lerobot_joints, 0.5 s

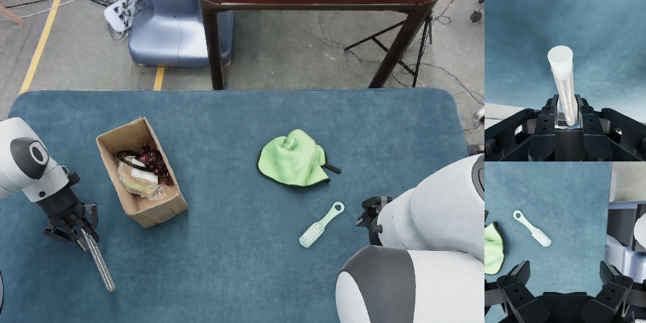R joints 0 -40 -1 -154 1 112 45, 324 -252 305, -3 2 -100, -100 2 3, 85. L joints 5 30 15 -118 -14 101 -44, 374 349 65, -62 -36 -70, 48 -88 3, 19. Camera 252 -38 876, 39 0 -92, 1 -100 0
{"right_j1.pos": -0.2, "right_j2.pos": -40.4, "right_j3.pos": -0.7, "right_j4.pos": -154.4, "right_j5.pos": 0.6, "right_j6.pos": 112.4, "right_j7.pos": 45.1, "right_grip.pos": 100, "left_j1.pos": 5.2, "left_j2.pos": 30.0, "left_j3.pos": 14.7, "left_j4.pos": -118.0, "left_j5.pos": -14.0, "left_j6.pos": 100.8, "left_j7.pos": -43.6, "left_grip.pos": 23}

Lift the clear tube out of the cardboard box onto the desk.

{"right_j1.pos": -0.2, "right_j2.pos": -40.4, "right_j3.pos": -0.7, "right_j4.pos": -154.4, "right_j5.pos": 0.6, "right_j6.pos": 112.4, "right_j7.pos": 45.1, "right_grip.pos": 100, "left_j1.pos": 4.8, "left_j2.pos": 34.0, "left_j3.pos": 14.8, "left_j4.pos": -117.8, "left_j5.pos": -13.8, "left_j6.pos": 105.2, "left_j7.pos": -43.6, "left_grip.pos": 0}
